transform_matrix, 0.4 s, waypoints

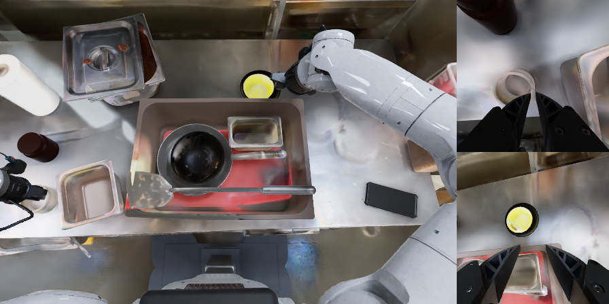R 547 -202 203, 35 8 -93, -11 -99 -13, 48. L 254 537 81, -1 0 -100, -4 -100 0, 19. Camera 136 -13 857, 32 -2 -95, 0 -100 2
right matrix: 0.930 -0.111 0.351 0.547 -0.148 -0.986 0.082 -0.202 0.337 -0.128 -0.933 0.203; gripper: 0.048
left matrix: 0.999 -0.042 -0.011 0.254 -0.042 -0.999 -0.001 0.537 -0.011 0.002 -1.000 0.081; gripper: 0.019

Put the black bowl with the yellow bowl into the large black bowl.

right matrix: 0.928 -0.185 0.323 0.632 -0.240 -0.961 0.139 -0.208 0.285 -0.206 -0.936 0.083
left matrix: 0.999 -0.044 -0.006 0.256 -0.044 -0.999 0.004 0.538 -0.006 -0.004 -1.000 0.101; gripper: 0.020
